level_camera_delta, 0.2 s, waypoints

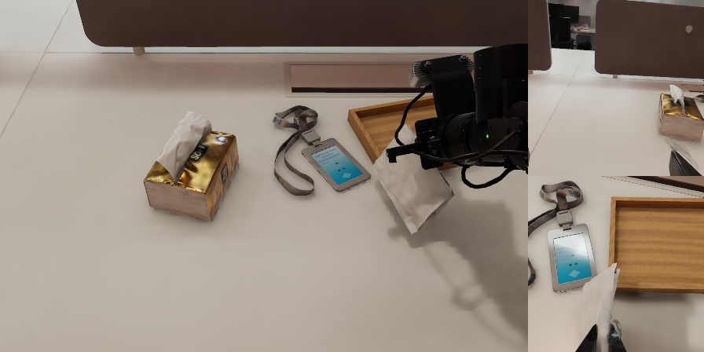R 214 480 535, -21 68 71, 96 0 28, 8. L -329 437 268, 7 -5 100, 100 -5 -8, 88. Camera 614, 0 71 70, 100 0 0

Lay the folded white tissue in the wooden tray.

R504497535500500500492 L500500500
